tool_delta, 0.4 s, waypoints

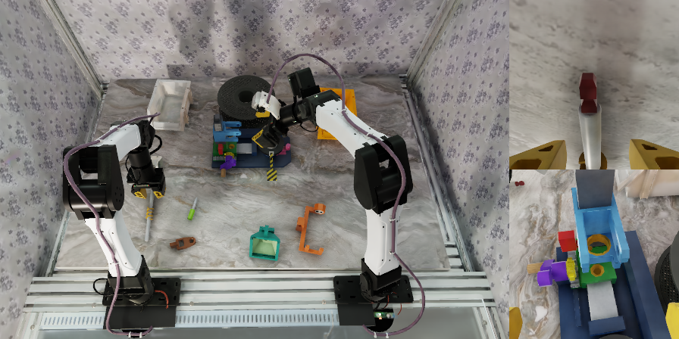R -1 782 587, -80 59 12, 14 -1 99, 80. L -326 920 436, -2 96 -28, 100 3 3, 32. Camera 947, -1 87 49, 100 1 0

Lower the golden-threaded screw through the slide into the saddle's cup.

R500500500500499500500 L503497511503501498499
